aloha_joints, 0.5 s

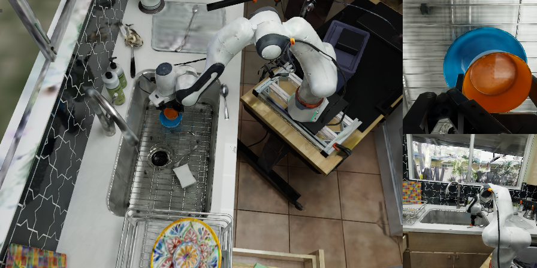R joints -49 39 10 -101 -7 139 -79, 507 -421 103, 0 2 -100, -67 74 1, 74. Camera 951 300 1492, -31 -34 -89, -75 66 0
[-0.852, 0.678, 0.175, -1.760, -0.115, 2.430, -1.371, 0.85]

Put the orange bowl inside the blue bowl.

[-0.849, 0.708, 0.173, -1.742, -0.137, 2.455, -1.373, 0.39]
